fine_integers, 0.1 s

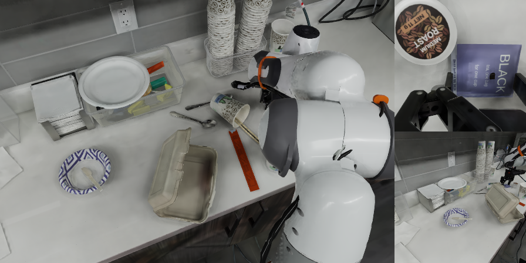R 464 -482 4, 1 0 -100, 61 79 0, 76. Camera 99 131 907, 42 -31 -85, -58 -81 0
46407,-48154,373,10162,29638,-19,7615

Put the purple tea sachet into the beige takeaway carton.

46457,-47878,652,10194,29739,-74,3633
